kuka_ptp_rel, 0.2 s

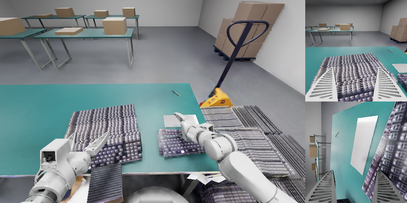R joints -66 -39 -24 -128 114 22 -41, 526 -123 85, 76 25 -60, -57 -19 -80, 118. L joints 128 -4 -9 -163 -6 16 -5, 345 274 240, 93 3 -37, 3 -100 -1, 119. Base. Camera 59 23 675, 75 0 -66, 1 -100 0

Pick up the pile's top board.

R: PTP_REL {A1 -2.65, A2 -0.88, A3 0.52, A4 -2.48, A5 -0.57, A6 0.82, A7 -0.25}
R: GRIP(119.0)
